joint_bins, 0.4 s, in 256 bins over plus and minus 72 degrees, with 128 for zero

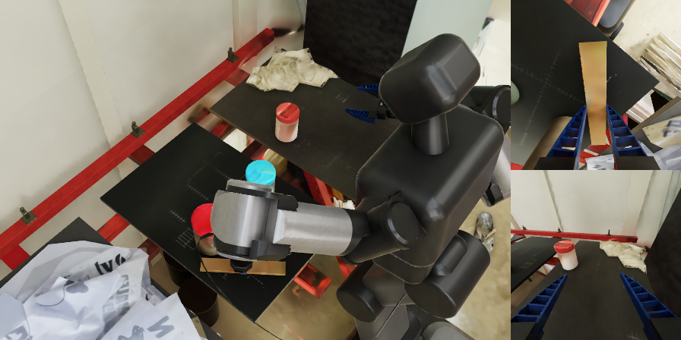R joints 29 -8 -32 -131 97 -50 33, 337 -326 129, 93 24 -26, 24 -97 -2, 102. L joints 50 142 26 -129 -89 -35 -5, 269 293 47, 1 0 -100, -59 81 -1, 36. Camera -157 756 1295, 38 -46 -80, -77 -64 0

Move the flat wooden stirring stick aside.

128 128 128 128 128 128 128 255 137 134 129 131 120 134 120 0
